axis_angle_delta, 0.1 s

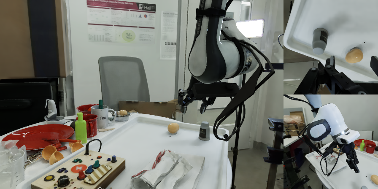R 446 -231 133, 22 -38 -90, 87 49 0, 67. Camera 351 487 328, 38 -90 -18, -92 -39 1

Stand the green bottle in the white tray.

position: 8.0 3.7 0.9; rotation: 0.14 0.24 0.96 11.9; gripper: 6.7
